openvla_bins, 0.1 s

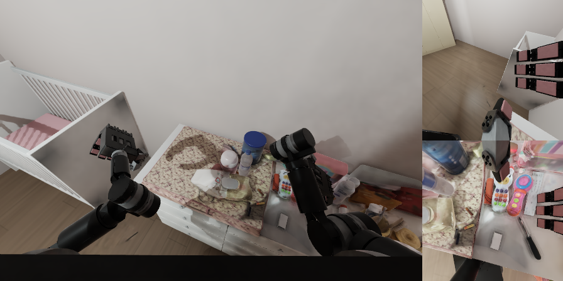R 421 196 837, 42 -12 90, 20 98 4, 103, tips -34 88 163, 29 196 216, 25 222 191, 26 242 161. L -392 92 707, 8 33 94, 91 35 -20, 61, tips -24 -98 158, -22 -160 172, -29 -182 148, -27 -201 120. Base. Camera 862, 1 -68 -73

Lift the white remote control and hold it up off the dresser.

128 128 129 128 128 128 224 128 128 128 128 128 128 128 128 128 128 128 128 128 128 128 128 128 128 127 128 128 128 128 128 128 128 128 128 128 128 128 128 128 128
